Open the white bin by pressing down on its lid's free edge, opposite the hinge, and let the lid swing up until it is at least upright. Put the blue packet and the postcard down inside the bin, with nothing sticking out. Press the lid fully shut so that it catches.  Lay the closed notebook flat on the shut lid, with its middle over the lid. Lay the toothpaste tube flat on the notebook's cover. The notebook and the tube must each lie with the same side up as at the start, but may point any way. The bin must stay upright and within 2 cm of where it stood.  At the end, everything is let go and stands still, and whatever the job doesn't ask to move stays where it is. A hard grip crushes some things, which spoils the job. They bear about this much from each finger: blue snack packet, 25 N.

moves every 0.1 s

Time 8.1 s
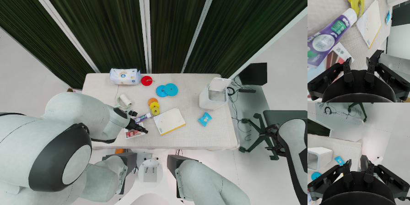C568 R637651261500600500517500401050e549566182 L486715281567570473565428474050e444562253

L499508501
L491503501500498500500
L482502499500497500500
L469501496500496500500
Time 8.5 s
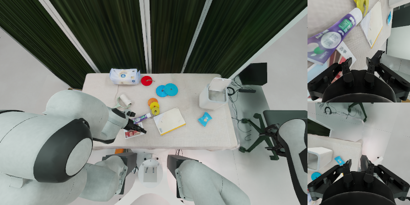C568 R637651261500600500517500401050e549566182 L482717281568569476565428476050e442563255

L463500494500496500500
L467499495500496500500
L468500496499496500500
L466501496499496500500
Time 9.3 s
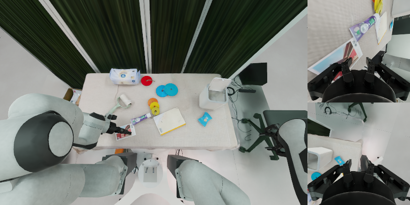C568 R637651261500600500517500401050e549566182 L455717278570569485568428485050e432562252

L465500500500496500500
L465501502499496500500
L466502502499496501500
L465501502499496500500
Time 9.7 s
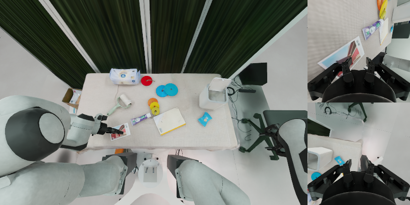C568 R637651261500600500517500401050e549566182 L442717279571569490569428490050e426562253

L466501503500496500500
L467501503500496500500
L466501504499496500500
L465502506499496500500
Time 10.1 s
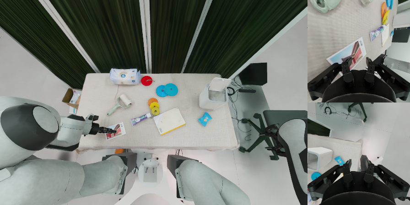C568 R637651261500600500517500401050e549566182 L429717281572569495569428495050e422564254

L467501506499496500500
L466501506500496500500
L467501508500496500500
L467501508499496500500
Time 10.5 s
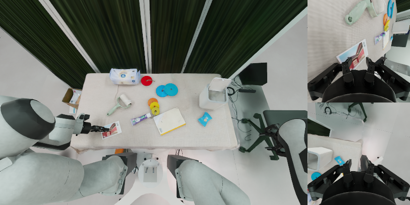C568 R637651261500600500517500401050e549566182 L416716284572569500569428499050e417566257

L467502509499496500500
L470502509499496500500
L472501509500496500500
L480501506
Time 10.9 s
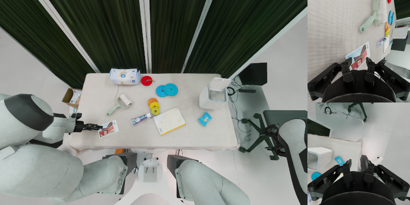C568 R637651261500600500517500401050e549566182 L405717288572569504569428503050e413569260

L486501504499499500500
L487501504499499500500
L485501504499498501500
L489501502
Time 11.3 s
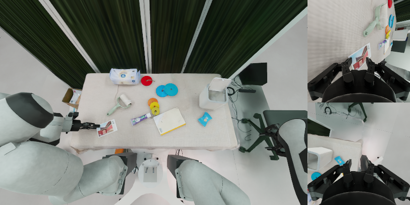C568 R637651261500600500517500401050e549566182 L400717290572569506569428505050e412570262

L496497500
L498494499
L498490499
L499488499
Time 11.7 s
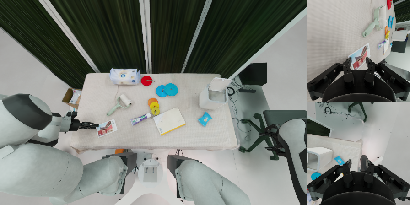C568 R637651261500600500517500401050e549566182 L399714290572570506569428505050e412569260

L500493498
L500498498
hold
hold
hold
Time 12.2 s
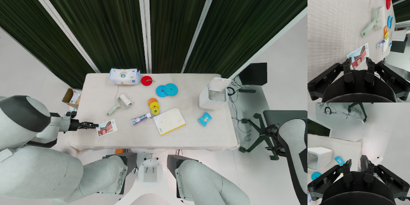C568 R637651261500600500517500401050e549566182 L399713290572570506569428505050e413568258

hold
hold
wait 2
L510500499
L519500498
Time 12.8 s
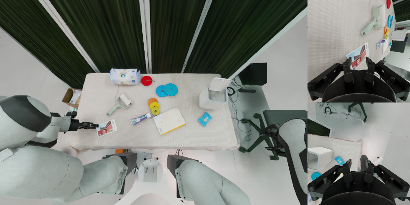C568 R637651261500600500517500401050e549566182 L401713289572569505569428506050e414567258

L531499496500498500500
L535499496501497501500
L533500495
L533500496
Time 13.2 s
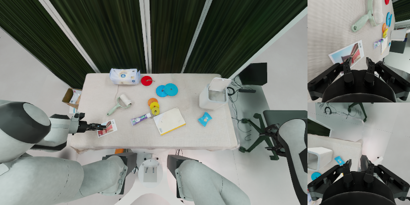C568 R637651261500600500517500401050e549566182 L415713287572569506569428507050e418564253

L534500497500498501500
L533500497
L533501496501498501500
L533501496501498501500
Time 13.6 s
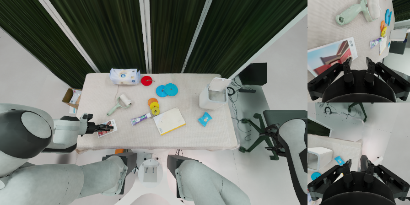C568 R637651261500600500517500401050e549566182 L428713285572569507569428508050e422562249

L522501498
L508506499
L497510502
L498511501
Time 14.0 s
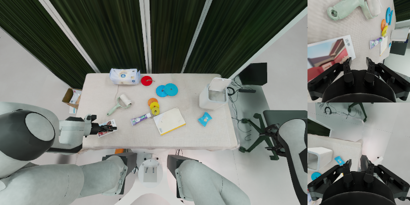C568 R637651261500600500517500401050e549566182 L432716285571570508570429509050e423562250

L501508501
L491503502500498500500
L482502501500497500500
L468502501500495501500
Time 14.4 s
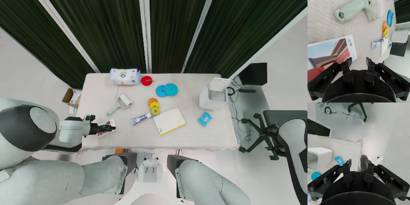C568 R637651261500600500517500401050e549566182 L427717286571570510569429511050e421563253

L462501501500495500500
L467500501500496500500
L467501503500496500500
L466502505500496501500
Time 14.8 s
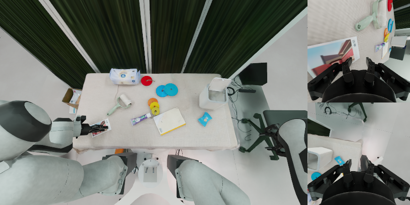C568 R637651261500600500517500401050e549566182 L414717287570570515568428515050e417565255

L467502505500496500500
L467501507500496500500
L467501509500495500500
L468501509500495500500
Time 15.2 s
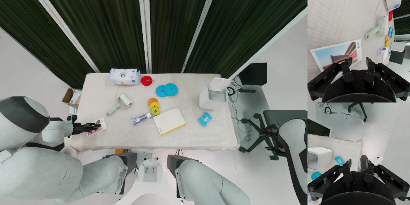C568 R637651261500600500517500401050e549566182 L400717290569570520567428520050e412568258

L469501511500495500500
L468502513500495500500
L469502514500495501500
L471501516500495500500
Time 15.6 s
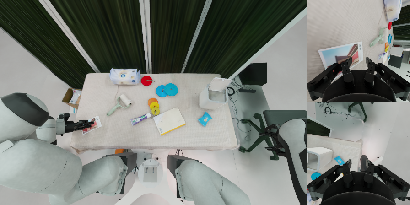C568 R637651261500600500517500401050e549566182 L388717295567570524565428525050e408572262

L470502518500495500500
L472501519501495500500
L473502519501495500500
L475503520500495501500
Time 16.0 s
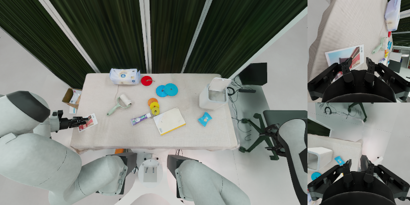C568 R637651261500600500517500401050e549566182 L377717302565570529564428529050e404576265

L478502520500496500500
L485502514500497499500
L488502510501497500500
L489501510
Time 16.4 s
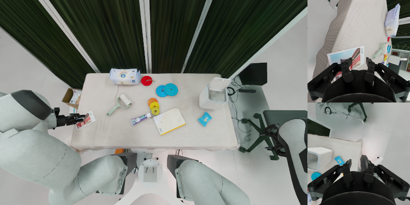C568 R637651261500600500517500401050e549566182 L370717307565569532562428531050e402578268

L489501511500498501500
L493502508
L497499503
L499494501
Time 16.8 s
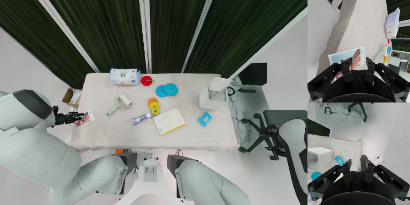C568 R637651261500600500517500401050e549566182 L368716309564570532562428532050e401579268

L499490501
L500489500
L501493499
L501498499
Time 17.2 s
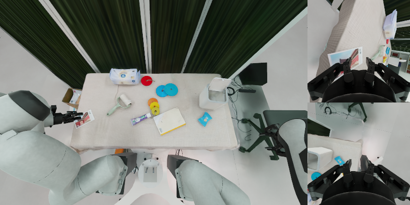C568 R637651261500600500517500401050e549566182 L368713309564570532562428532050e402577266

hold
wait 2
L507499500501496500500
L514499500501492500500
L520501499501490500500
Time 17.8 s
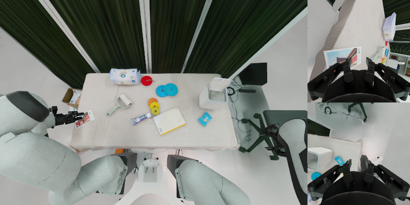C568 R637651261500600500517500401050e549566182 L371713309562569537559428536050e403576265

L521503500500491500500
L511507501500495500500
L503510501
L497509501
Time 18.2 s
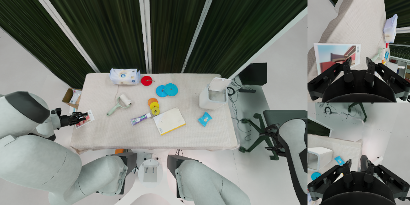C568 R637651261500600500517500401050e549566182 L375716308560569540557428540050e405574264

L497507501
L493504500501498501500
L487503498500496501500
L478502494500494501500
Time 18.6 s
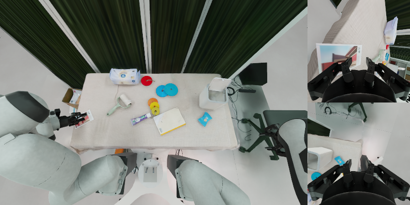C568 R637651261500600500517500401050e549566182 L372716308558569542556428541050e404575265

L476502492500494500500
L478502492500495500500
L487502496500497500500
L490503497500497500500
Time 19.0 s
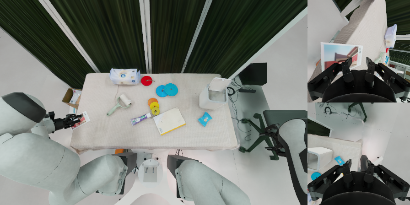C568 R637651261500600500517500401050e549566182 L365716305556569546553428545050e401577264

L490503496500497500500
L489502496
L494498497
L499494500
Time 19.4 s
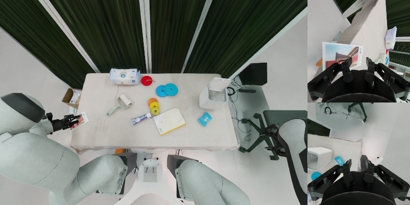C568 R637651261500600500517500401050e549566182 L362716304555569547552428546050e400577264

L500491500
L501489500
L502493499
L501497499
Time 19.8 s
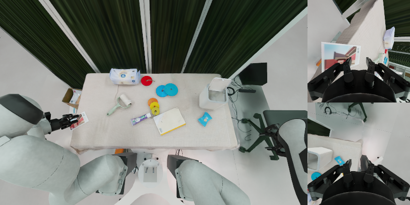C568 R637651261500600500517500401050e549566182 L362713304554569547552428546050e401575262

hold
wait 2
L493500496
L486500491501499499500
L472498483502499498500
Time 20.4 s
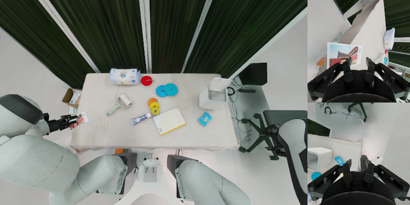C568 R637651261500600500517500401050e549566182 L359713302554569548551428546050e399576262

L464498477503500497500
L460498476503501497500
L463498479503500497500
L476507487
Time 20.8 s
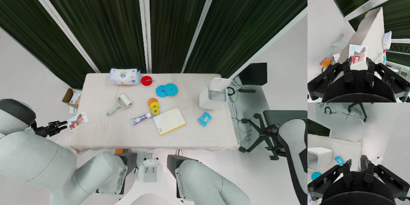C568 R637651261500600500517500401050e549566182 L344712292556565551548424544050e389583261

L487515493501501498500
L501524502
L505527508
L510518513
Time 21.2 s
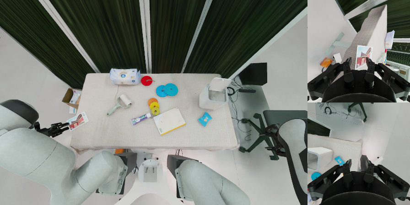C568 R637651261500600500517500401050e549566182 L344721292559564550547423543050e385589264

L514510515
L511498512
L507492507
L501485502505499496500
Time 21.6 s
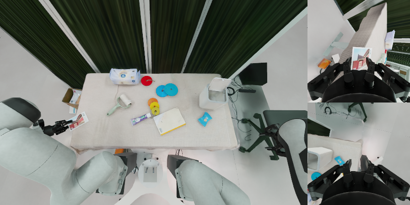C568 R637651261500600500517500401050e549566182 L348721297559563551547422542050e386588264

L499483499508499491500
L497485496511499488480
L495488497511500488480
L497490500511501488460
